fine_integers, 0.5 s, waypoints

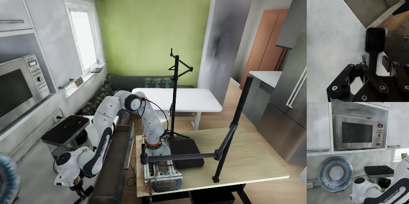R 467 365 35, -1 -1 -100, -68 73 0, 44. Camera 79 891 976, -8 -86 -50, -100 9 0
46710,36534,3521,11491,-29047,137,4438

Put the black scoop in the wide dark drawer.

47204,37182,1644,11533,-29187,46,4455
